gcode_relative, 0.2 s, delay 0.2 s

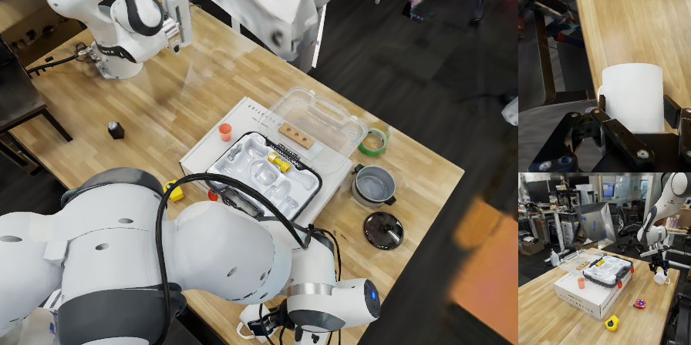R 315 -326 58, -43 44 -79, 79 -23 -56, 67. Camera 269 -351 1001, 36 28 -89, 62 -78 1

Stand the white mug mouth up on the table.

G91 G1 X0.6 Y-2.7 Z1.9 A-4.7 B5.2 C-5.1 S27.4
